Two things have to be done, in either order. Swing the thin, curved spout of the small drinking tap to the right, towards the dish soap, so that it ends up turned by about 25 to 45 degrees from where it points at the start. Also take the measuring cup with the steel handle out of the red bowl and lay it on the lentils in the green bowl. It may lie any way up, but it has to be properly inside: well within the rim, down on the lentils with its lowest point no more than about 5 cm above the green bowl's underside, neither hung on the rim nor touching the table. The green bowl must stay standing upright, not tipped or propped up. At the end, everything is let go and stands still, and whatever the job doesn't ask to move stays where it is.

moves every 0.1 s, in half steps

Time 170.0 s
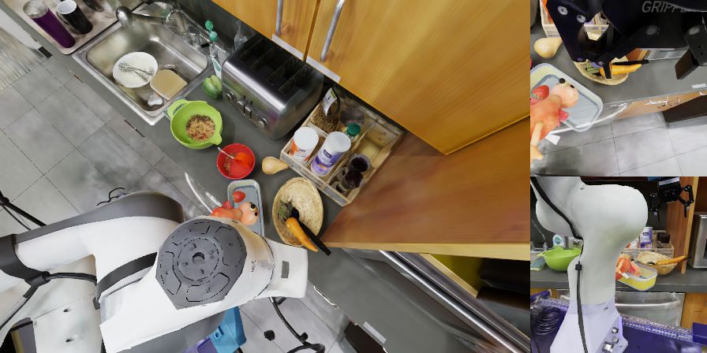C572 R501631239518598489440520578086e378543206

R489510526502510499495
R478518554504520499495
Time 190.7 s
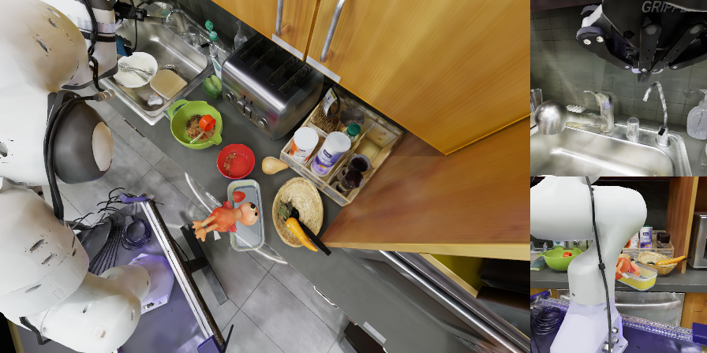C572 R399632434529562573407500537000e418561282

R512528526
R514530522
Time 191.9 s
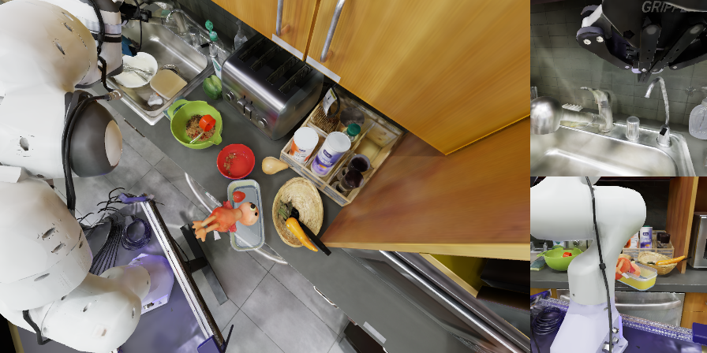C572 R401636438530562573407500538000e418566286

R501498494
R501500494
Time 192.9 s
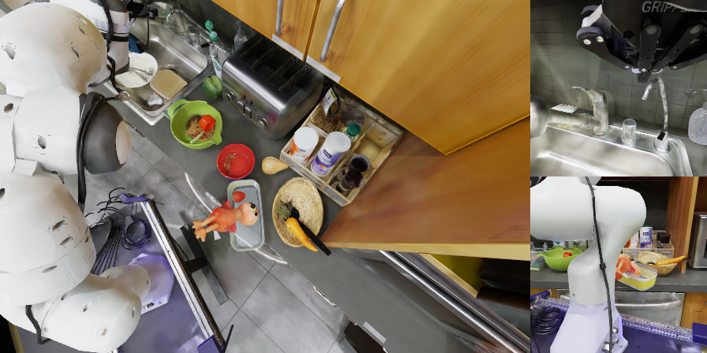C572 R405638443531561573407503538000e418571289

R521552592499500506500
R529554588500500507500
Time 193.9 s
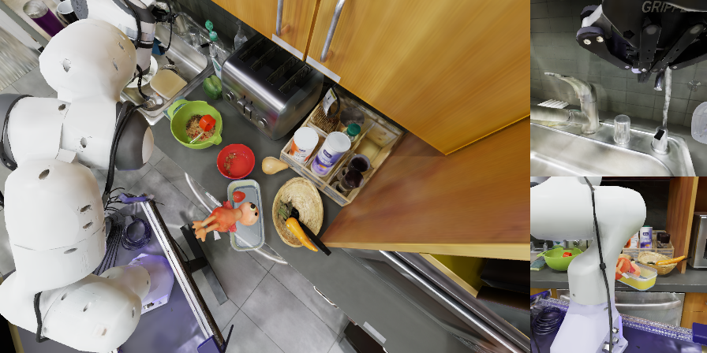C572 R416647450531562572407502538000e421580295

R526500445
R521502454
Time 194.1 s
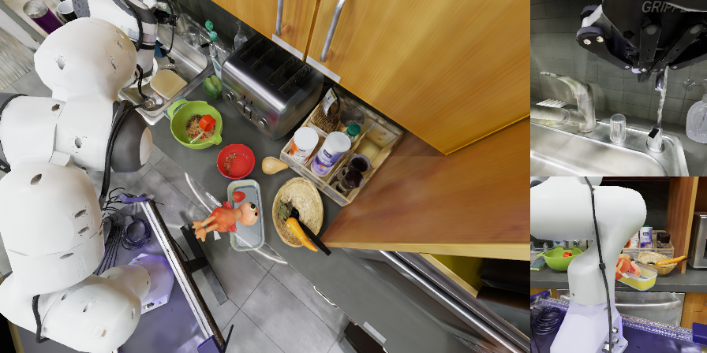C572 R418647447531562572407502538000e422578293

R519502458
R517502462
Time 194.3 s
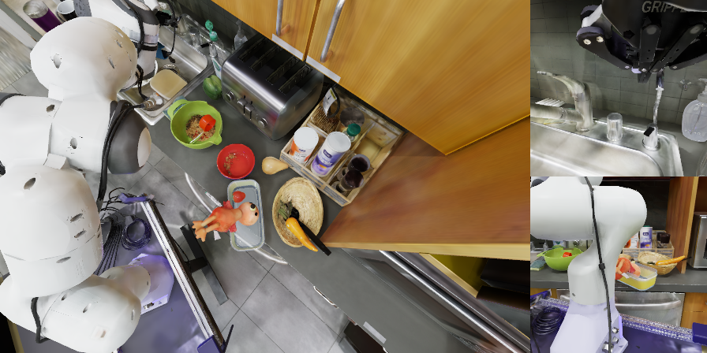C572 R419647446531562572408502538000e423576292

R514502465
R515502466
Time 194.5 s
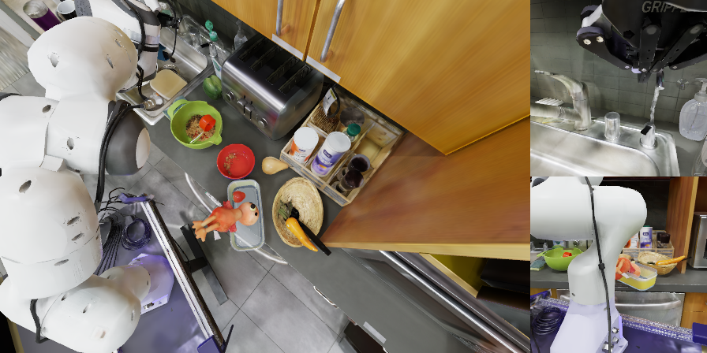C572 R420647444531562572408502538000e423574291

R515502466
R514502469
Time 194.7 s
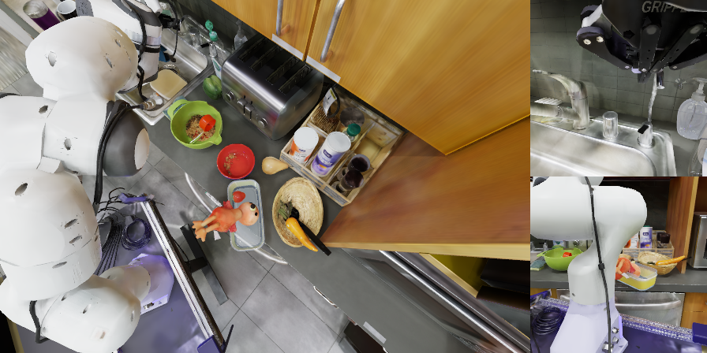C572 R421647443531562572408502538000e424573290

R513500470
R508500477
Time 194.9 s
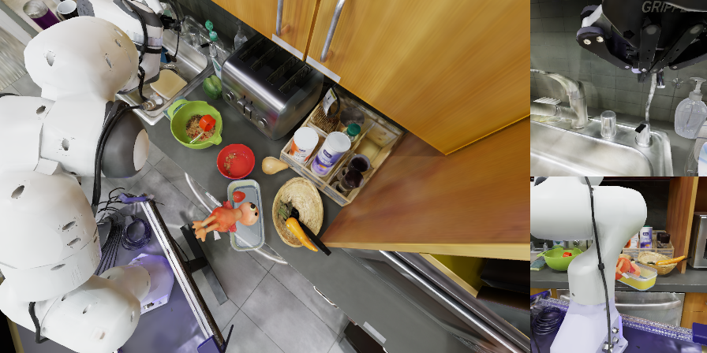C572 R422647442531562572408502538000e424573289

R504500479
R500500483504498505500
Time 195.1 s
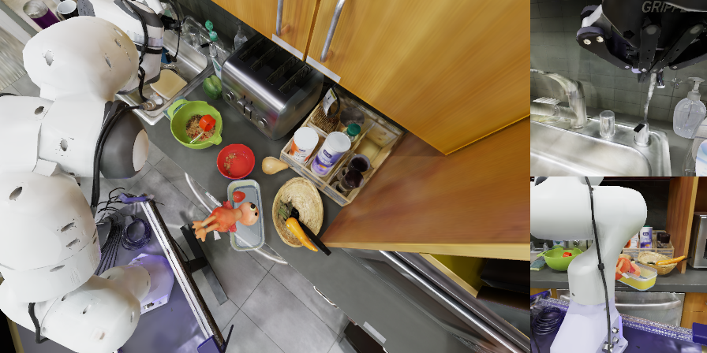C572 R423647442531562572408503538000e424572289

R498500484504498505500
R499500486502498506500
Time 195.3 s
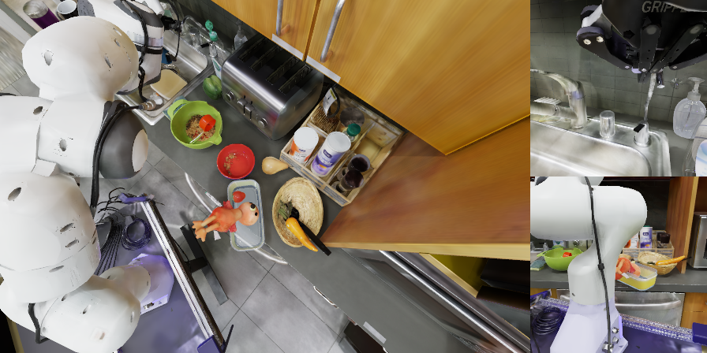C572 R422647441531562572407502538000e424572289

R499500486502498506500
R500500487
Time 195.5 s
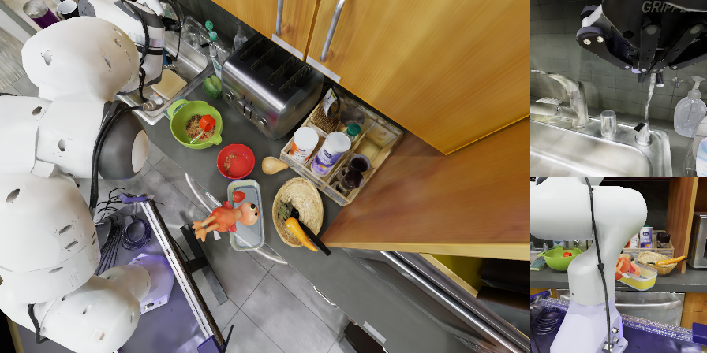C572 R422648441530562572407501537000e425571288

R501500492
R501500494
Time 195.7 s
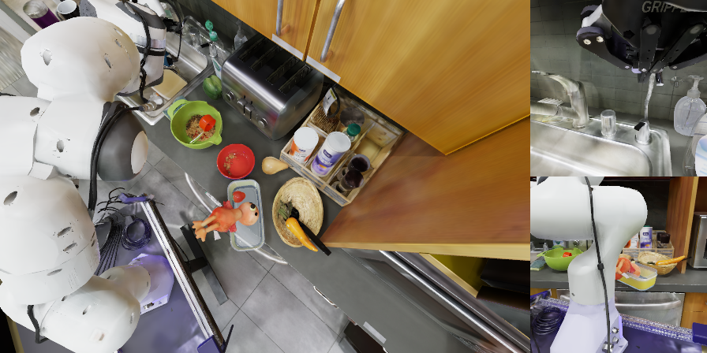C572 R423648440529562573407500537000e425571288

hold
hold
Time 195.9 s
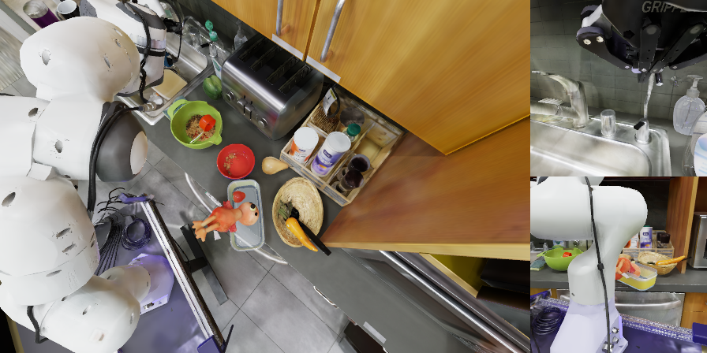C572 R423648439529562573407500537000e425570288

hold
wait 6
R475472476
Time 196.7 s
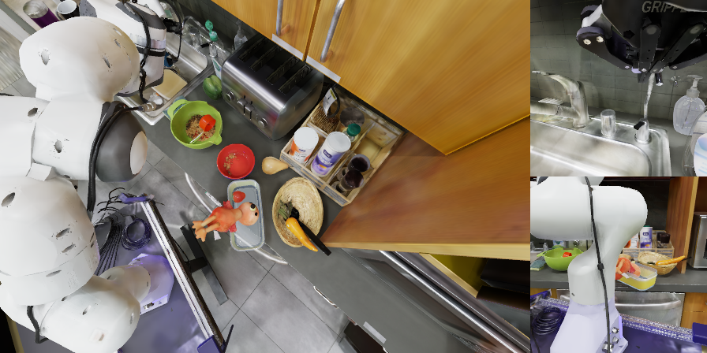C572 R422647439529562573407500537000e425570287

R452446446
R436420418500500500540
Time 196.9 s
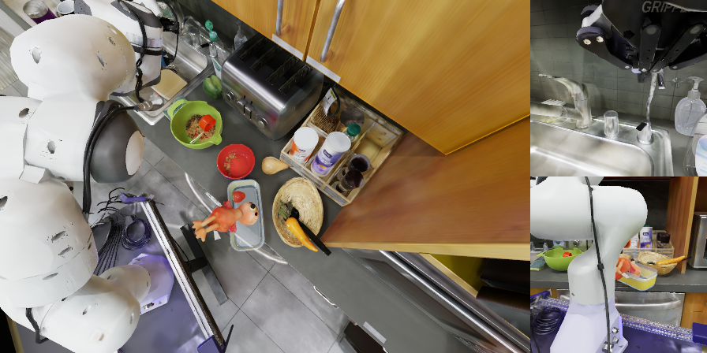C572 R419644437528562573407499536001e424567285

R432402393499502498540
R438398377498504497540
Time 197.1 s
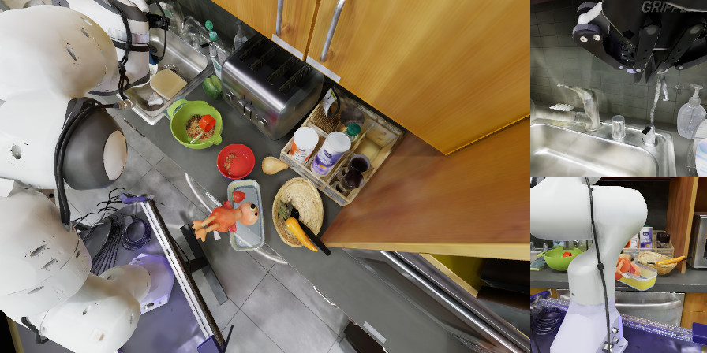C572 R413636432527561575406498535016e421561280

R448402367496506498540
R470436393493506498540
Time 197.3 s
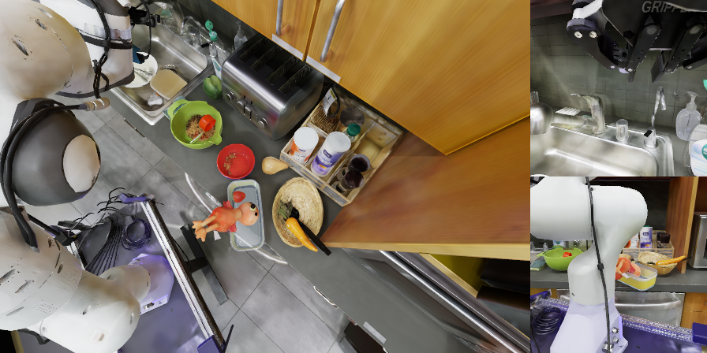C572 R408628425527560575406498534033e418554273

R492468423493508498540
R507496452493506498540
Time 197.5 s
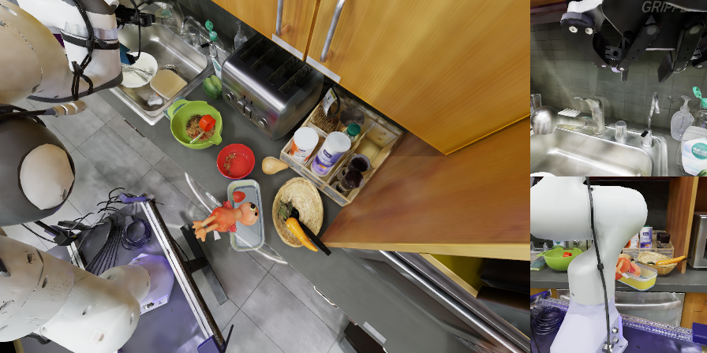C572 R407624420528560575406500535050e416549268

R508512474493506500540
R506514485494504502532
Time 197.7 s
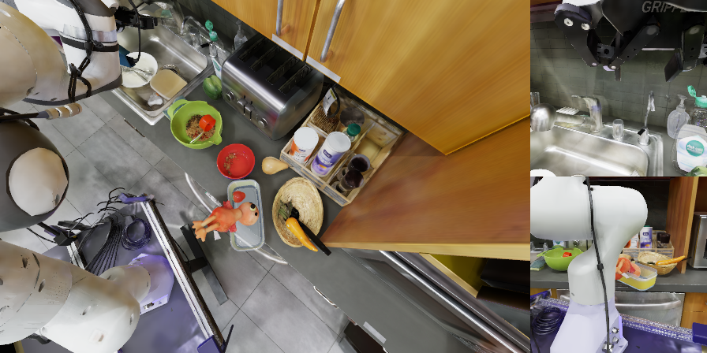C572 R408625418529560574407500536063e416549266

R502510493495504504523
R499504496496502501514
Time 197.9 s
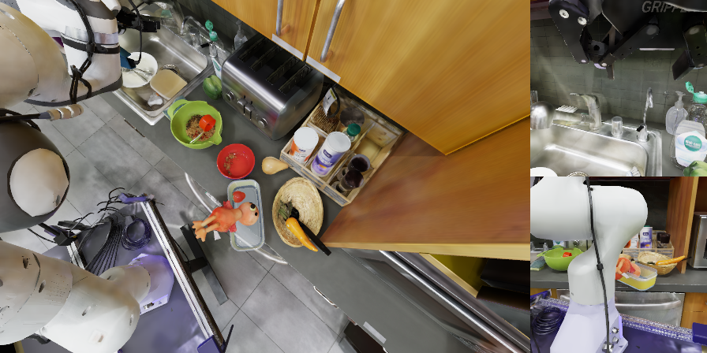C572 R408626417529562573407499537084e416549266

R497498500497502500506
hold
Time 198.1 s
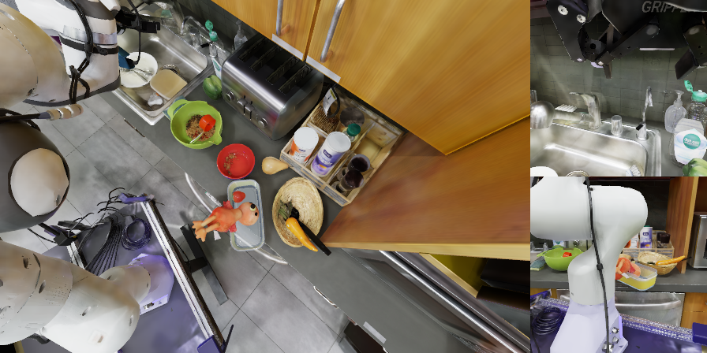C572 R408627417529562573407499538086e416549266

hold
R501496502
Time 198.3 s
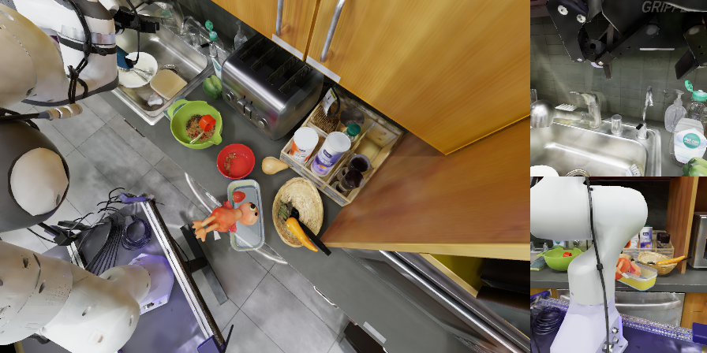C572 R407627417529563572407500538086e416548266

R502496503
R502496503
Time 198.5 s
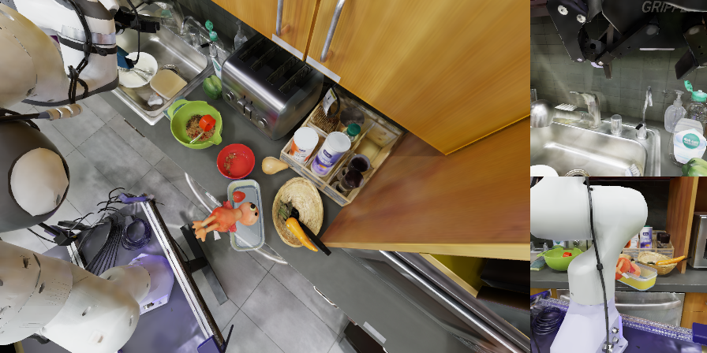C572 R408627417529563572407500538086e416548266

R501496502
R500496503
hold
